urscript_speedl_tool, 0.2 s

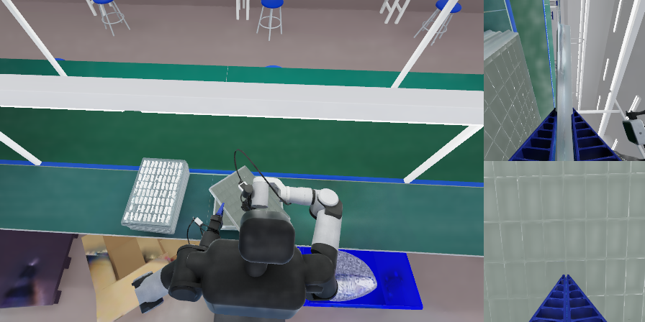R 44 1179 456, -15 97 21, 81 0 59, 3. L -103 1185 463, 23 1 97, 0 -100 1, 18. Camera 1330, 0 85 53, 100 0 0

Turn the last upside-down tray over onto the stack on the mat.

speedl(in_tool([0.003, 0.000, 0.002, 0.00, 0.00, 0.00]), a=5) # right
rq_move(255) # right
speedl(in_tool([-0.001, 0.002, 0.000, 0.00, 0.00, 0.00]), a=5) # left
rq_move(156) # left
